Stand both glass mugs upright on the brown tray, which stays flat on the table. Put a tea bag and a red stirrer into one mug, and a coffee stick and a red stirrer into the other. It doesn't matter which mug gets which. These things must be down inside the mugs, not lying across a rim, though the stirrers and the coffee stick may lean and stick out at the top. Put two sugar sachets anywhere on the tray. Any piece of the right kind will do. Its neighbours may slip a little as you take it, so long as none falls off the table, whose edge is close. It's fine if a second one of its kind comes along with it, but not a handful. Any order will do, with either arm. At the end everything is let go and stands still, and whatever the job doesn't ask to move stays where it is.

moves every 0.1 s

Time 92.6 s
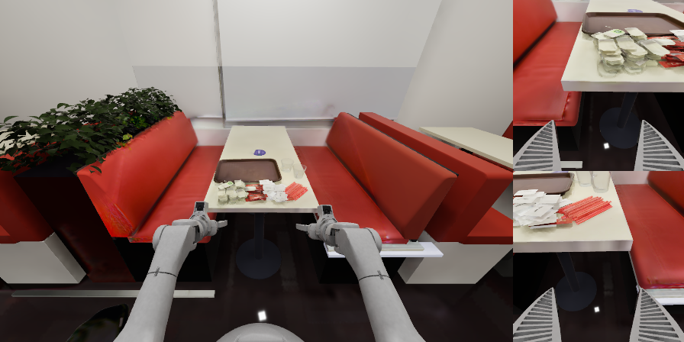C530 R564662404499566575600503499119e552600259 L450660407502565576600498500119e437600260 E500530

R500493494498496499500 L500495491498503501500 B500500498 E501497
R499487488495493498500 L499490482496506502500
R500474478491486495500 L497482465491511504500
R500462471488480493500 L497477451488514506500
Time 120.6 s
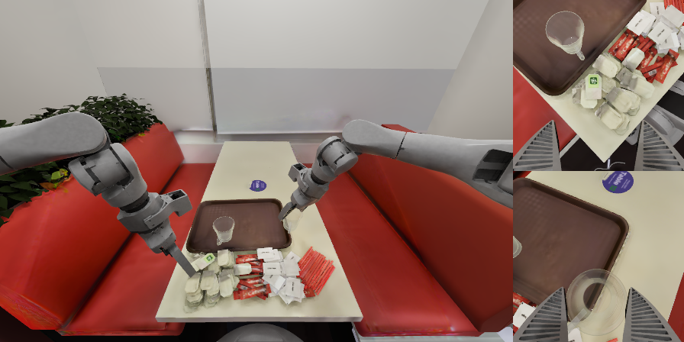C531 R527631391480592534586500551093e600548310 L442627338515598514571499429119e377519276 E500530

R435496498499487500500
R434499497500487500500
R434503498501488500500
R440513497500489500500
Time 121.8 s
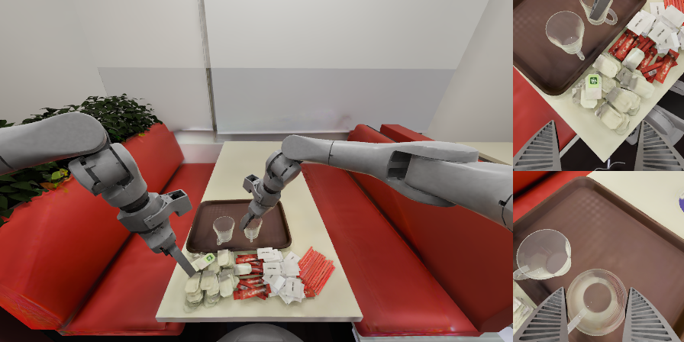C531 R490643391472592528571500571092e574553320 L442627338515598514571499429119e377519276 E500530

R499505498
R499504498500500500521
R499503499500500500521
R499504499500500500513
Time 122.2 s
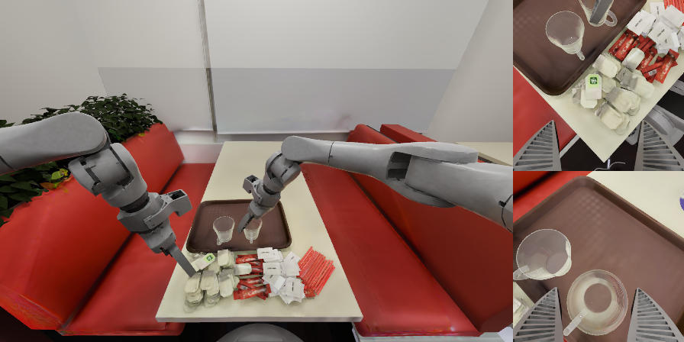C531 R490643391472592528571500571111e574553320 L442627338515598514571499429119e377519276 E500530

R500503499
R500502499e501496501
hold
R498496502
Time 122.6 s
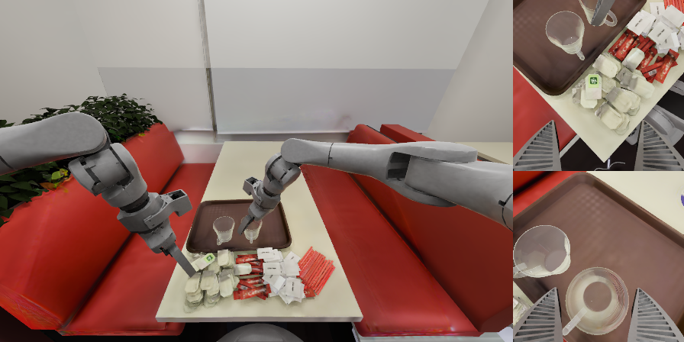C531 R490644390472592528571500571112e574553320 L442627338515598514571499429119e377519276 E500530

R499498500
hold
hold
hold
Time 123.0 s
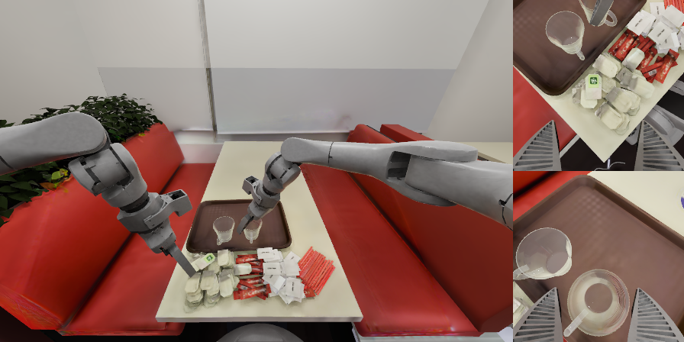C531 R489644390472592528571500571112e574552320 L442627338515598514571499429119e377519276 E500530

hold
hold
hold
R500491500
R500483500
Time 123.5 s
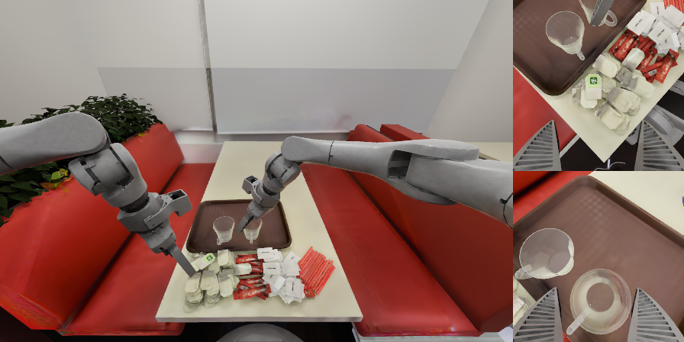C531 R489642390471592527570501571112e575551321 L442627338515598514571499429119e377519276 E500530

R505468496499495497460
R508458491499490495460
R512467480498480491460
R517483471496472487484
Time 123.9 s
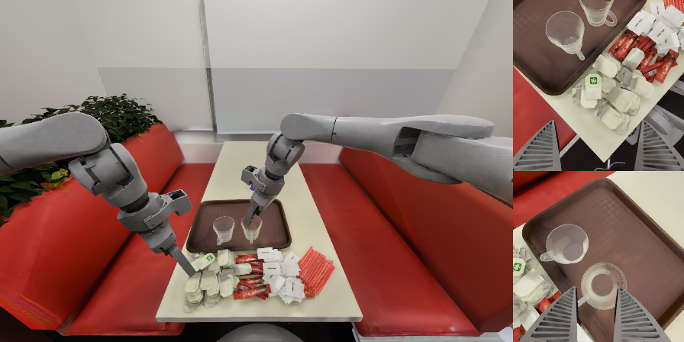C531 R493631383475595518554498584055e574540324 L442627338515598514571499429119e377519276 E500530

R520496467495469485493e492456508
R518499467496469485500e491453506
R515502471497468486500
R512508471497468487500
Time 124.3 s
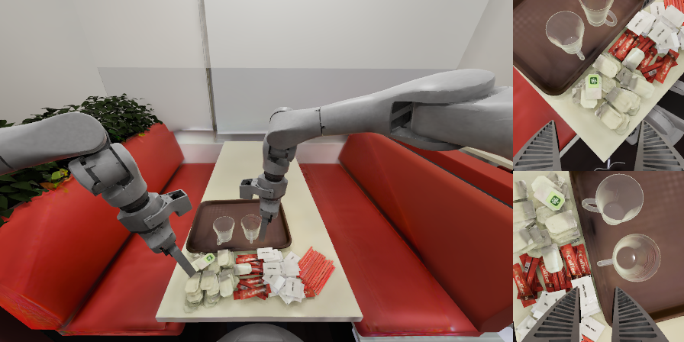C531 R502635368492600502512498599051e571526326 L442627338515598514571499429119e377519276 E500530

R508518477498476491500
R504524484499483494500
R501521493499492497500
R498515497500497499500
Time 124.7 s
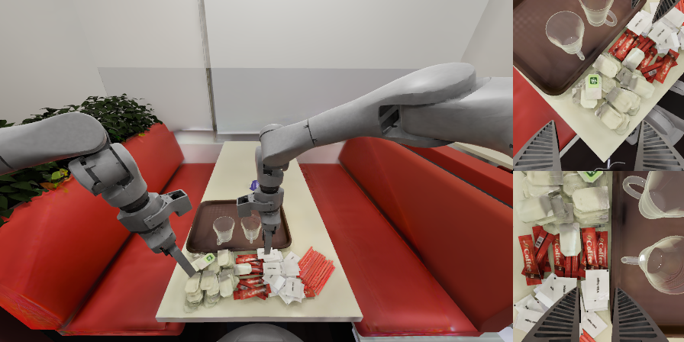C531 R504642362499600499492501600051e568525326 L442627338515598514571499429119e377519276 E500530

R499509500
R500505501
R500503502
R500502502
R500502502
R500502502
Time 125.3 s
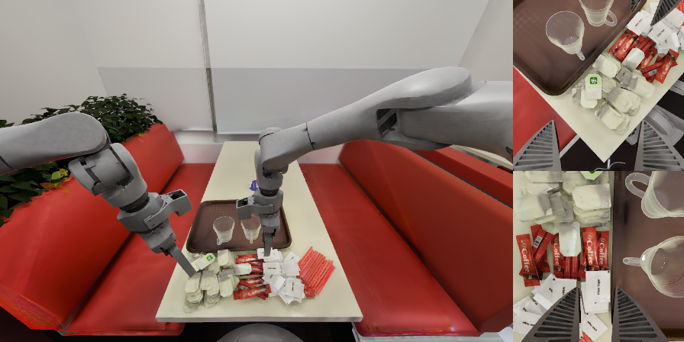C531 R504644362500600500492500600051e567526326 L442627338515598514571499429119e377519276 E500530

hold
hold
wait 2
R500505500
R500509500
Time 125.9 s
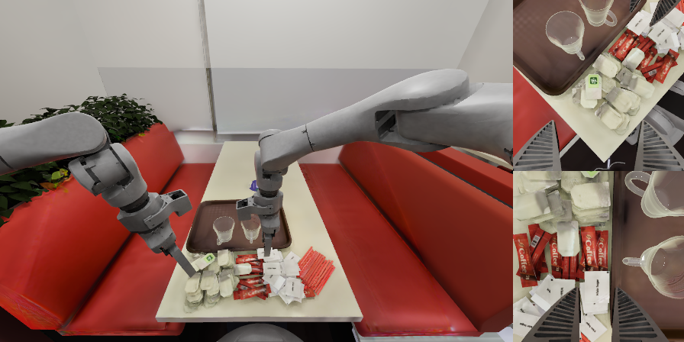C531 R504645362500600500492500600051e567527326 L442627338515598514571499429119e377519276 E500530

R499514500
R499518500
R499515499
R499509498
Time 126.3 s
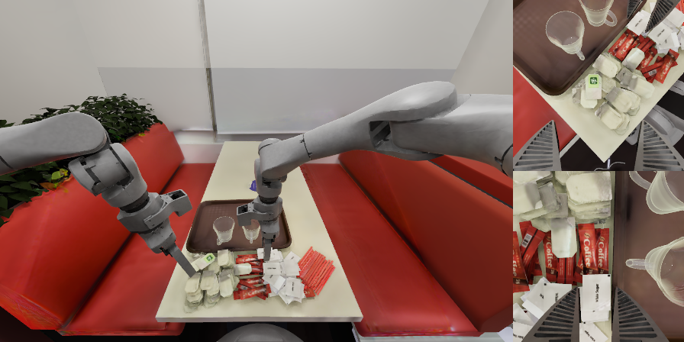C531 R504651362500600500492500600051e566531326 L442627338515598514571499429119e377519276 E500530

R499504499
hold
R500500500500500500495
R500500501500500500495
